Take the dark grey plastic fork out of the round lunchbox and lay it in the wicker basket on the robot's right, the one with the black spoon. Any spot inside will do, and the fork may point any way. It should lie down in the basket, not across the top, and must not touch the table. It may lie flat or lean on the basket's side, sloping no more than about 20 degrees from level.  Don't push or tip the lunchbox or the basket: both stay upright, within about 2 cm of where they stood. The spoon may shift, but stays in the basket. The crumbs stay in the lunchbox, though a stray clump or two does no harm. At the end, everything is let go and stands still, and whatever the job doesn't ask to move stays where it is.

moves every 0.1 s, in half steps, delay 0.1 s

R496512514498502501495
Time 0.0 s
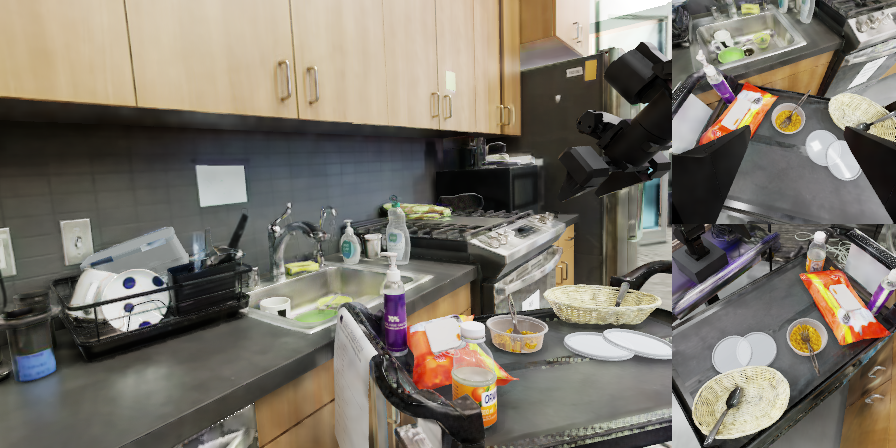C507 R601513423469565569592503538086

R491524528498504501495
R484548556494508501493
R479566575492512502500
R477580587489520502492
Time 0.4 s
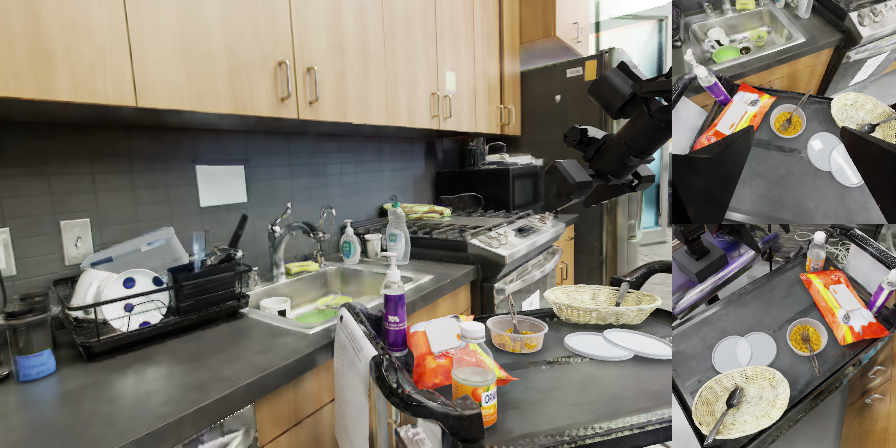C507 R598522433472568568594505534072

R477586592485524502500
R478588594481530504492
R478588594480534505500
R481592592478538506493
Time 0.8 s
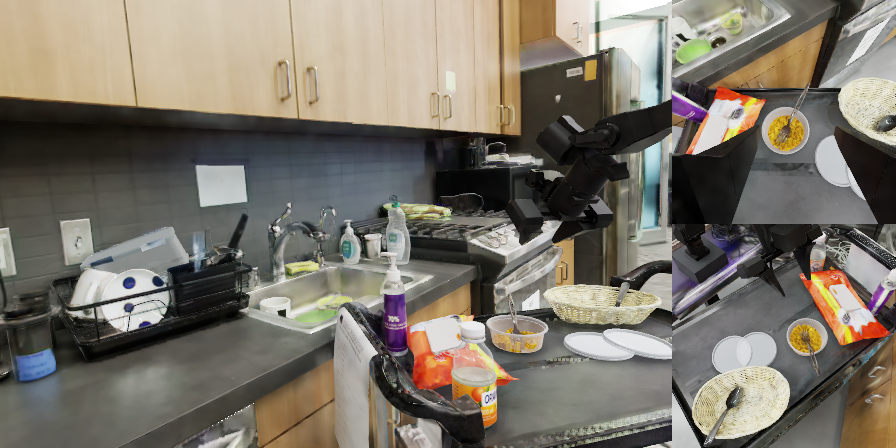C507 R594541452484576563599510513064

R483594591477540504500
R487594581477540504493
R491590572477538504500
R497566550484526505500
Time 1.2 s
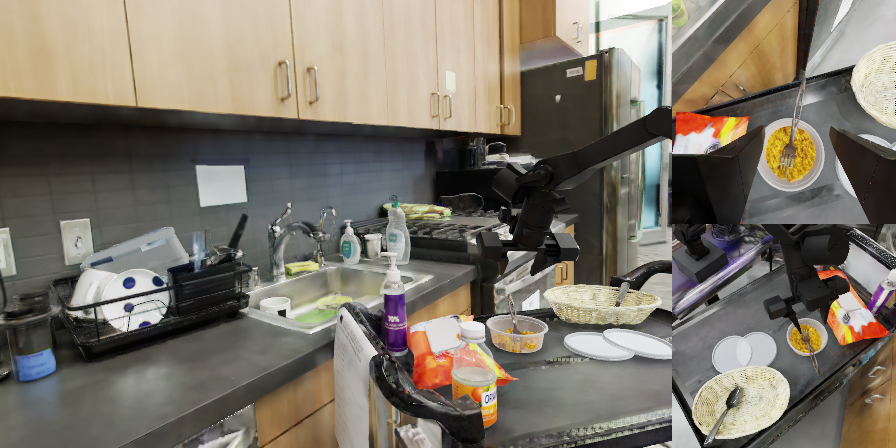C507 R591561468499585552598511484054

R500546532490518503500
R499524514496508500500
R499506505
hold
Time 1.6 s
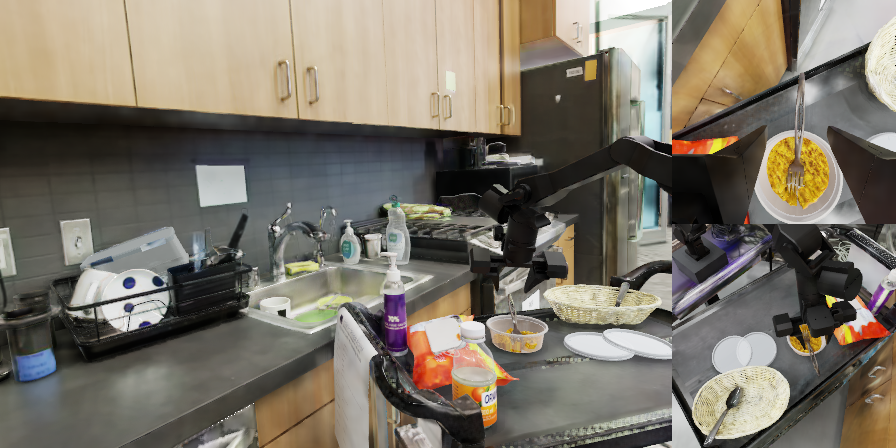C507 R591567472502588548596511475055

hold
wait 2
R506520506499502498494
R513542511494504494494
R514560520493506495489
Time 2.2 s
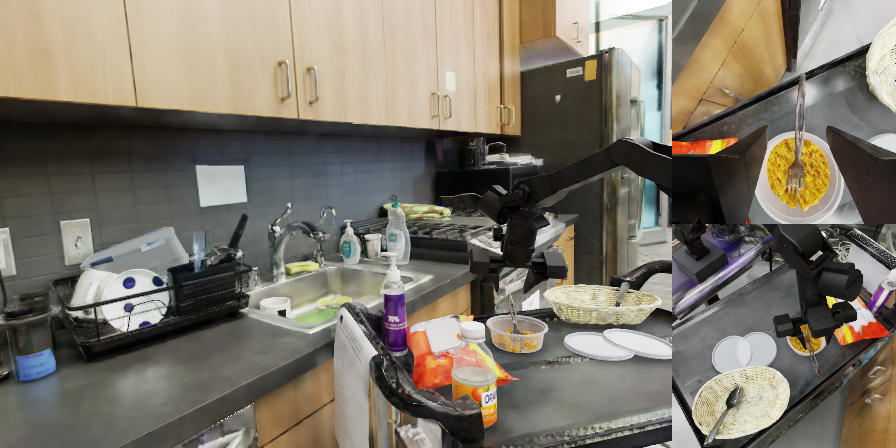C507 R592571473504588547596509474045

R512564525494506494500
R506548522498502497489
R505532516
R502514508500500500463
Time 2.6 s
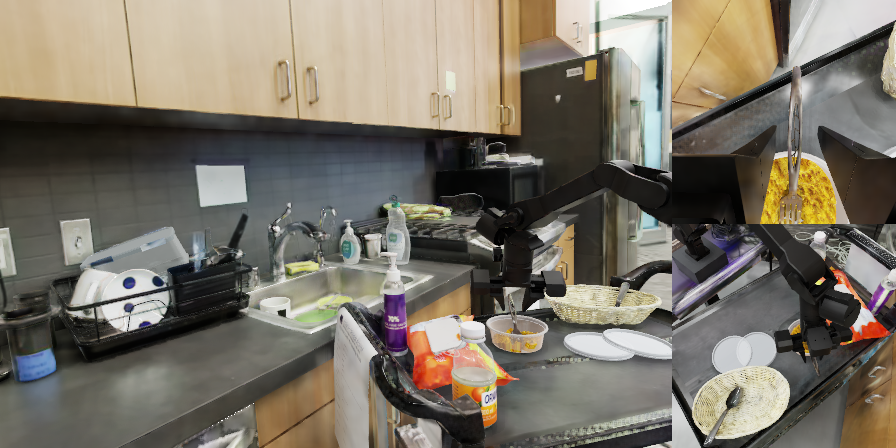C507 R594581477508589544596506472031

R500506504500500500470
R501502502500500500480
R500500500500500500491
R499502498498500501492
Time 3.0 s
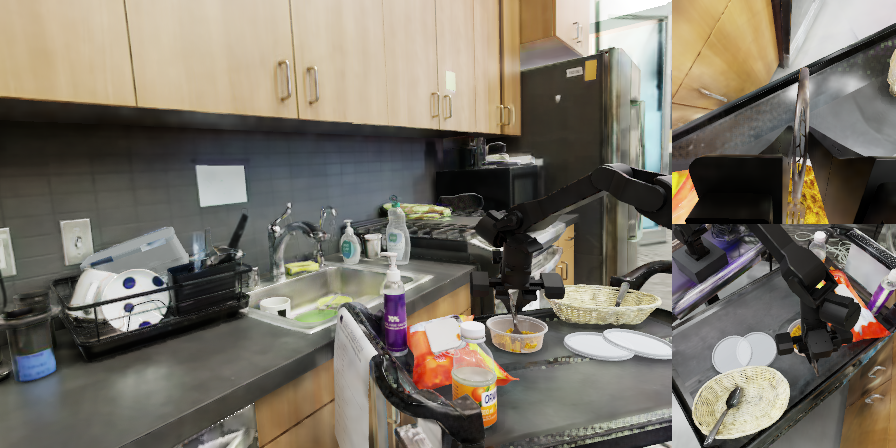C507 R594582478508589544596506472009

R500502500500500500492
hold
hold
hold
